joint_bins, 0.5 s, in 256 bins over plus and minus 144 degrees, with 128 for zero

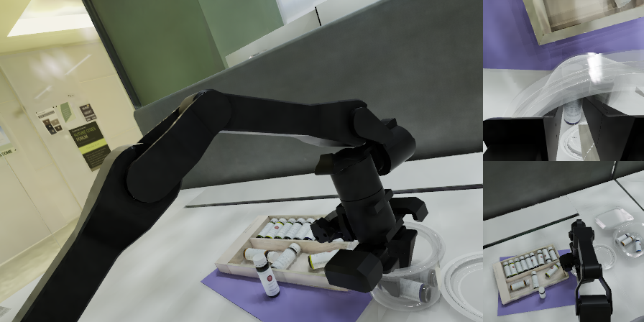R joints -24 149 122 -65 7 -99, 433 -221 21, -7 -10 -99, 96 -27 -4, 20. Camera 74 -336 359, 75 61 -25, 51 -78 -37

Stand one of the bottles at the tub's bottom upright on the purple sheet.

128 127 129 126 128 128 48
